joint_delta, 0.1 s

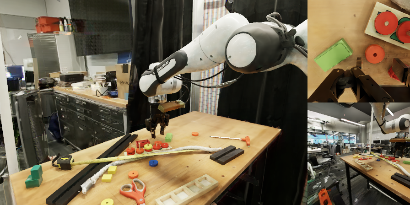R joints -5 40 -5 -79 5 120 -10, 725 -117 49, 0 0 -100, 3 100 0, 50. Camera 122 471 407, 71 -67 -22, -69 -72 -3

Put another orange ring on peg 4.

R505502495505502493502501
